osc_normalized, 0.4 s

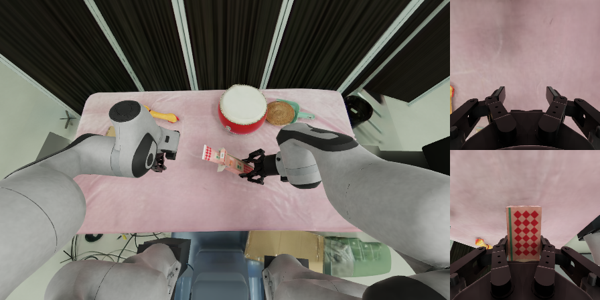R 372 -59 123, 2 77 -64, -100 2 0, 44. L 379 247 157, 0 0 -100, -100 2 0, 68. Camera 154 6 857, 37 2 -93, 8 -100 1

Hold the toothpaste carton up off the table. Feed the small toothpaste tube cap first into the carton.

[-0.002, -0.001, 0.036, 0.383, 0.000, -0.005, 0.90, 0.000, 0.000, 0.000, 0.000, 0.000, 0.000, -0.60]
